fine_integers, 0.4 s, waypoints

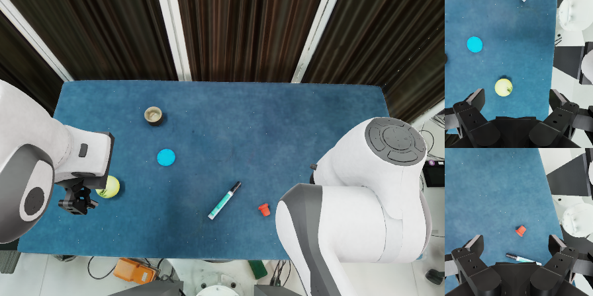R 328 -209 259, 0 1 -100, -95 30 0, 85. L 326 253 316, -1 -1 -100, -100 -1 1, 85. Camera 189 -17 897, 36 2 -93, 5 -100 0
32800,-20932,25935,-18496,25334,114,8493,32564,25302,31640,22312,-21979,-31,8499

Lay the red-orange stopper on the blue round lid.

32569,-14816,13188,-10774,29490,38,8493,32564,25302,31640,22312,-21979,-31,8499
